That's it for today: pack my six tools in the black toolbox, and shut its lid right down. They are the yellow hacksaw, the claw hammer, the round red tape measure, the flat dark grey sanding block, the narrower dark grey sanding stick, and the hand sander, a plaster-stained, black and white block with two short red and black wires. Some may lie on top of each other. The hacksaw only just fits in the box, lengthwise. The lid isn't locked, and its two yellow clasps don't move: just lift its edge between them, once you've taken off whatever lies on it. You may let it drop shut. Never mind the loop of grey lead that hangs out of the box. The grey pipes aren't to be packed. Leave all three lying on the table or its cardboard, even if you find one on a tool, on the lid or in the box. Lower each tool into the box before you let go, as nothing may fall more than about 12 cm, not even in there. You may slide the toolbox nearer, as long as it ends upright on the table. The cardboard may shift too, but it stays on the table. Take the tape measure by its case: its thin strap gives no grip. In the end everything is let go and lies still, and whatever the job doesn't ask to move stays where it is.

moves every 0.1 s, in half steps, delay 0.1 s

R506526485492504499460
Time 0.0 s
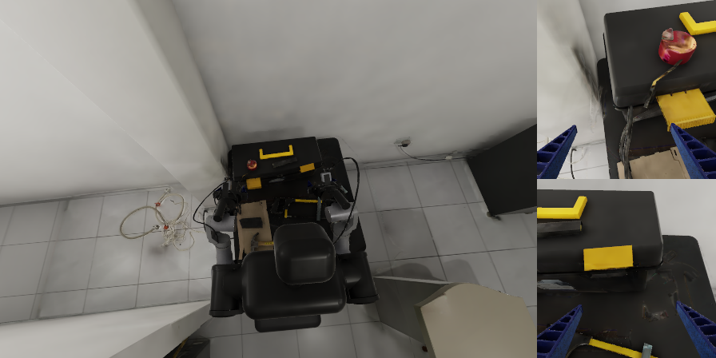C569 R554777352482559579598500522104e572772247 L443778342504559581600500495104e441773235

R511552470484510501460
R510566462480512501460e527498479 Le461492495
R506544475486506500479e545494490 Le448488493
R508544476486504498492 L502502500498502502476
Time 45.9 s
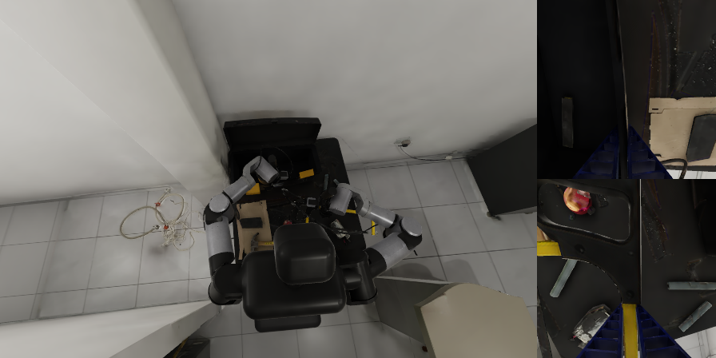C569 R558795317484598510513492599016e620724275 L489804351511599509513507401010e443722296

L494498465496502501491
L494498465
L497498468
L496498476
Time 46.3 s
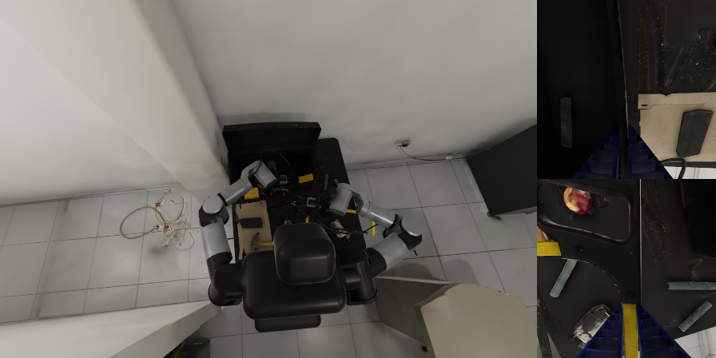C569 R558795317484598510513492599016e620724275 L487803345511599508513507401010e437722295

L497498482
L497500482
L497500482
L498500486
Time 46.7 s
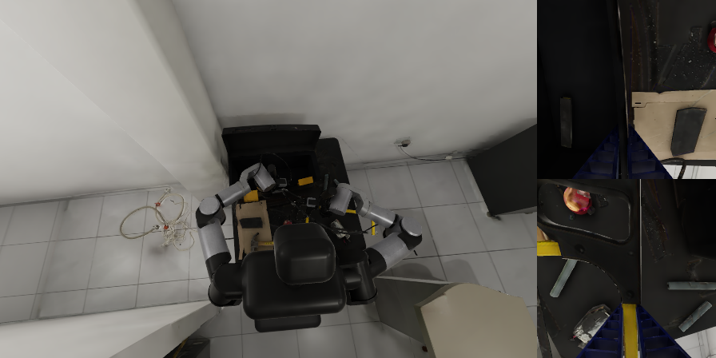C569 R558795317484598510513492599016e620724275 L487803342511599508512507401010e434722294

L498502486
L497504484
L497504484
L498504488496500499531
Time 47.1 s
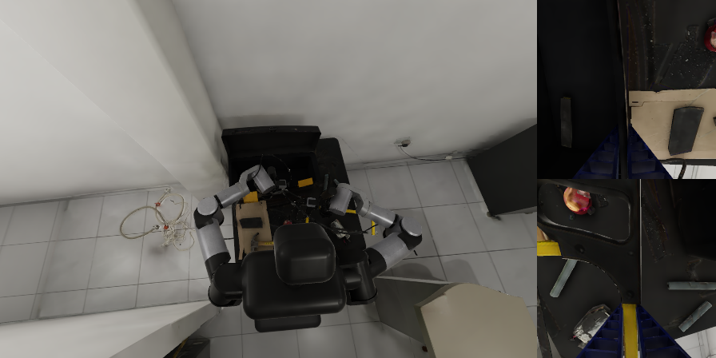C569 R558795317484598510513492599016e620724275 L486803340511599509512507401010e432722294

L499504492496500499531
L498504498498500500523
L499500504500500502505
L499500504
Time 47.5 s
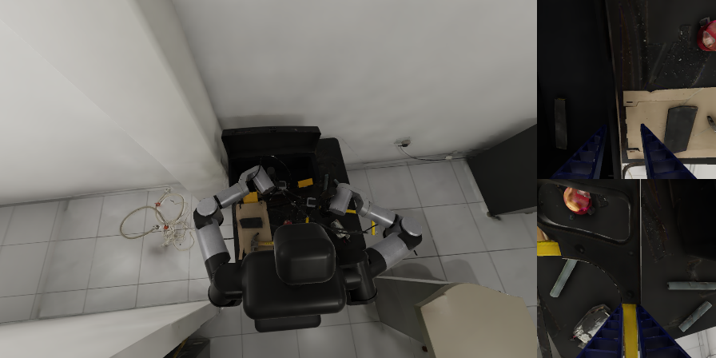C569 R558795317484598510513492599016e620724275 L486804338512599506512505401039e431722293

L499500504e500508498
hold
hold
hold
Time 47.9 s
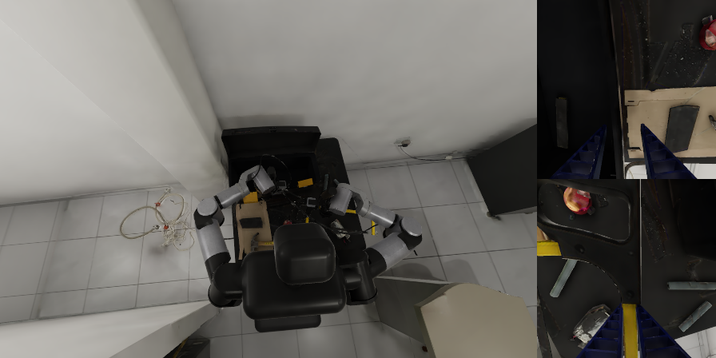C569 R558795317484598510513492599016e620724275 L486804338511599506512505401039e432723293

hold
hold
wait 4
L495470495
L492442489
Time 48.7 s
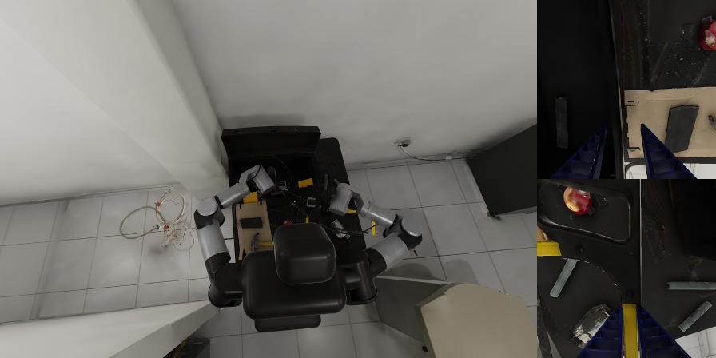C569 R558795317484598510513492599016e620724275 L486803338511599506512504401039e432723293

L492426491500502500500
L497452494
L492456489500502502516
L486450476497504505516
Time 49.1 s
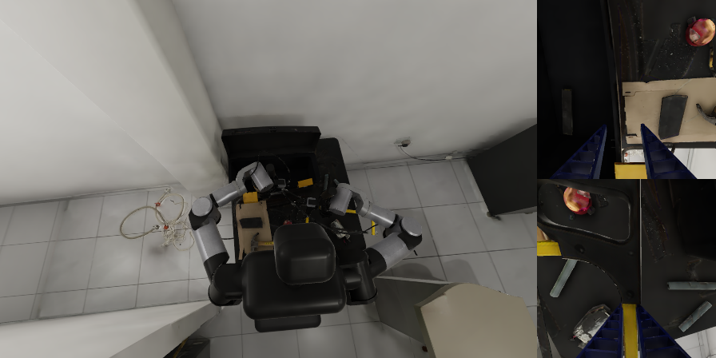C569 R558795317484598510513492599016e620724275 L484792336510599505511504401043e428717293

L477454461497506509509
L470472446498508513500
L467480439496512515500
L479488459498508511500
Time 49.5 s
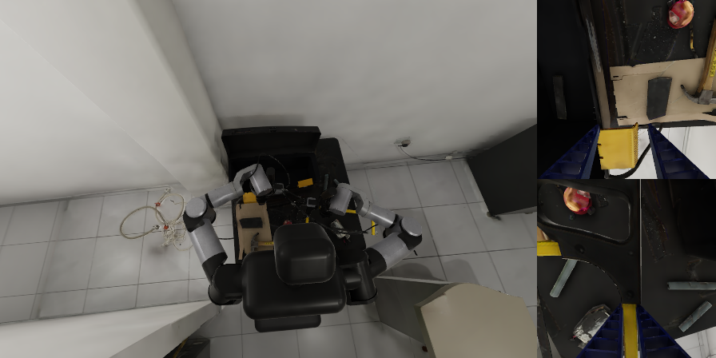C569 R558795317484598510513492599016e620724276 L479784326503600502507502400054e424713292

R490490510504498501490 L479496459498508511500
R477478518507498505490 L468500445494508513500
R470472524509496505490 L466502435494510515500e485472494
R480484514507496503490 L479502459498506511500e491468497
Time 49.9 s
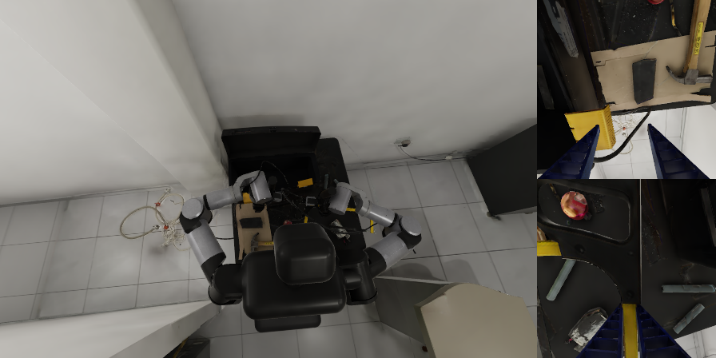C569 R555792319482598513512489599016e619724277 L473784316495600499501499400054e422711291

R473476519509496505490 L483508460497506507500
R460464529511494506490 L481518447495506507500
R450454541515492507490 L478524433493506509500
R470472525509496505490 L484516456495504505500
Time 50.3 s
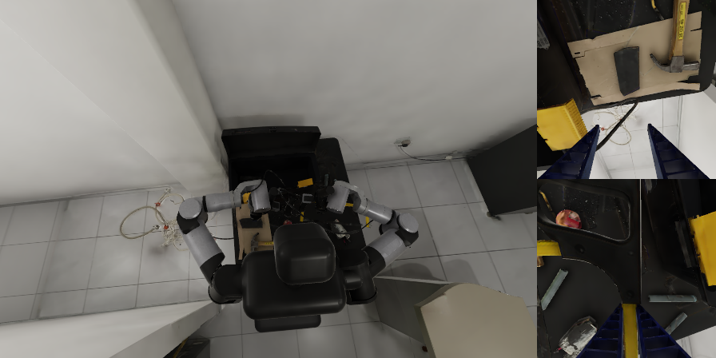C569 R548786324478596519509482598016e616724280 L470786306489599497497496400054e419708290

R470472525509496503490 L491526461e491492495
R461464531511494504490 L496540454495500497500e491500493
R450456539514494508490 L497546446491502497500
R470474525509496505490 L498530466
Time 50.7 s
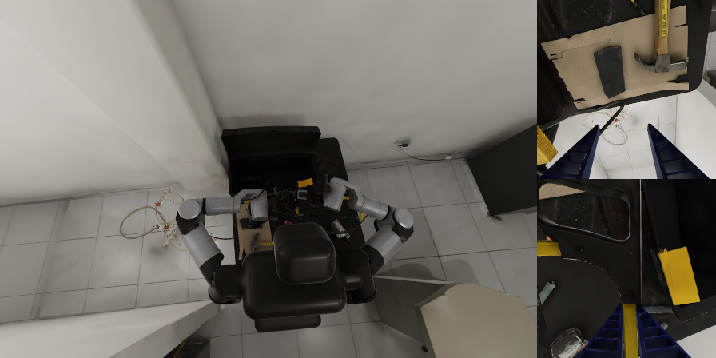C569 R541779330475593525506475597016e612724285 L468792297488599494495493400054e418709289

R470472525511496504490 L505538469495496495500
R461464533513494506490e482484523 L512552465494494491500
R452454539514492508490e476482528 L511562456492494489500
R470472525509496505490 L509538472495496493500
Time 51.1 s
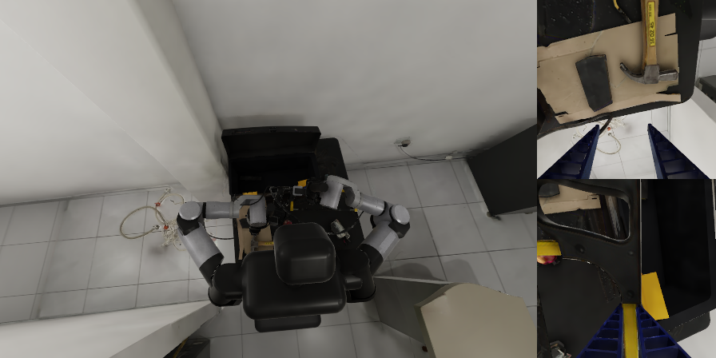C569 R533772336470590532503467594016e609723289 L470801290493599490498490401054e416715287

R468474524509496505490 L507538472495496493500
R459464531511494504490 L516550473496494490500
R452454539515494506490 L514560463492494489500
R470472525509496505490 L510538476495496493500
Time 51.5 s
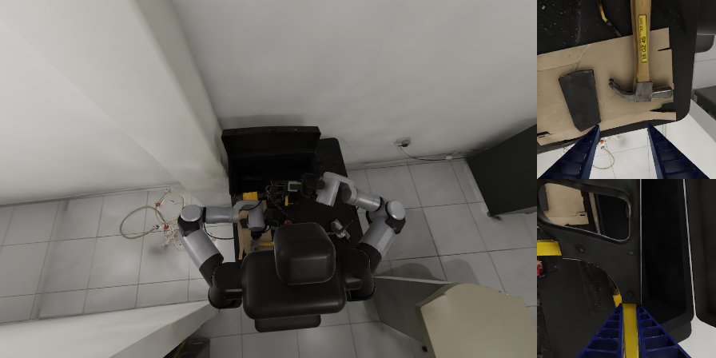C569 R526765342466586538501460592016e604721293 L472811285500599487500487401054e414721285

R470472524509494505490 L505532481495496495500
R459464533511494506490 L513538480497496492500
R450454539515494507490 L509544472495496493500
R470472525509496505490 L507528481495496495500
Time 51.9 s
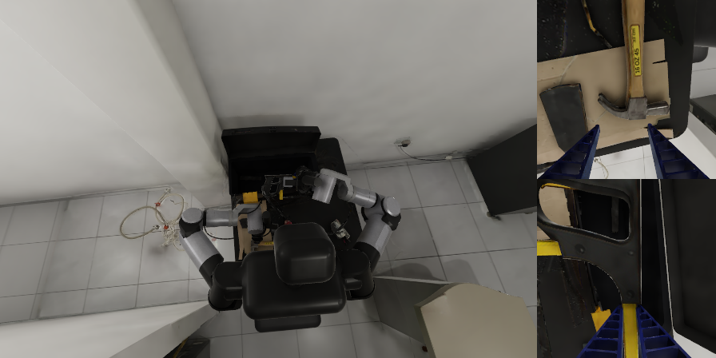C569 R518758348461582543499453588016e600720297 L474819281506599484502484401054e413726282

R470472525509496505490 L504522487497496496500e493522485
R459464533511494506490 L508524486499498494500e495524483
R450452537515492507490 L509528480497496494500
R470470525509496505490 L506518489
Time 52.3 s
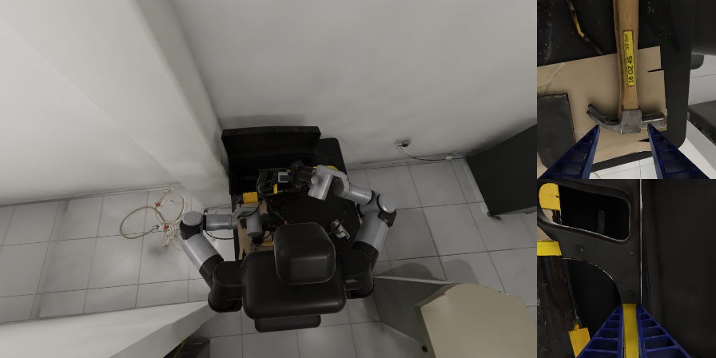C569 R511751354456577547497446584016e595719300 L476824278510598482503482402054e412730279

R468472526509496505490 L503512491498498498500
R459466533511494506490 L503510495
R450456537515494507490 L503512493497500496500
R470472525509498505490 L503508493
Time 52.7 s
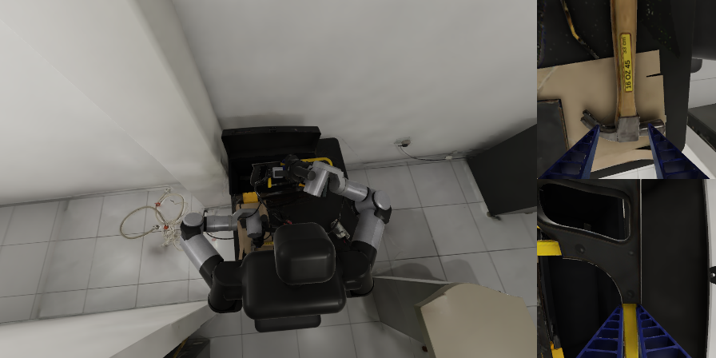C569 R503744360452571551496439579016e590718303 L477827276511598481504481402054e412732278

R462492525508500509490 L499504496
R445504534509502515490
R435510536507502519490
R448530529503506520490
